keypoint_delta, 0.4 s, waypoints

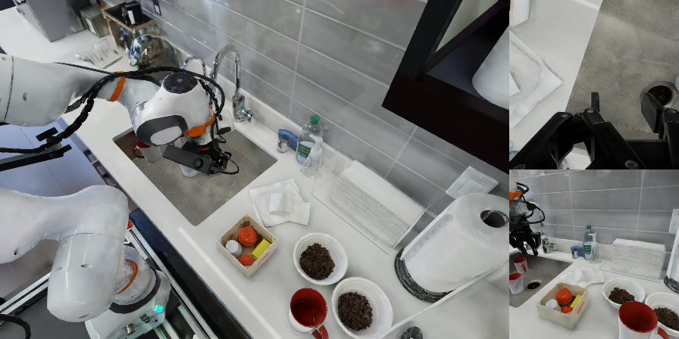R -122 713 559, 10 99 11, -89 4 46, 47. Camera 1047, 0 79 61, 100 0 0

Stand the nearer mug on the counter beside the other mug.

R388526632490500482504501489
